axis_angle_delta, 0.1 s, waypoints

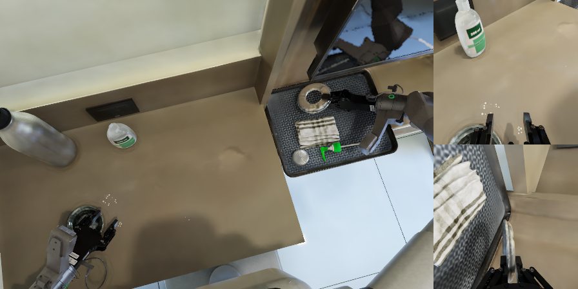R 467 -412 92, 51 74 -44, 25 37 90, 11. L 276 254 138, 62 -56 -55, -66 -75 0, 43. Camera 169 -10 1022, 25 -6 -97, -24 -97 0

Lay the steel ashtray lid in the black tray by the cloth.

right position: 0.4 -0.2 -1.2; rotation: -0.51 0.65 -0.56 0.7; gripper: 0.0
left position: -1.1 1.7 -0.1; rotation: 0.69 0.56 -0.45 2.3; gripper: 4.2
